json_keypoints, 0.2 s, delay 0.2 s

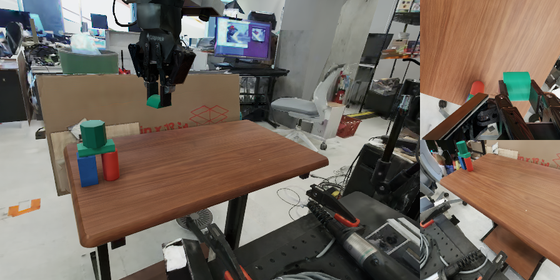R 534 165 163, 0 1 -100, -91 -41 0, 30. Camera 115 314 275, 77 -49 -40, -51 -86 8
{"arm": {"points": [534.8, 164.0, 283.2, 556.8, 175.2, 163.2, 511.6, 154.9, 163.2]}}

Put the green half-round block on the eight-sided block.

{"arm": {"points": [555.5, 241.6, 286.8, 564.5, 245.1, 166.7, 546.0, 237.4, 166.8]}}
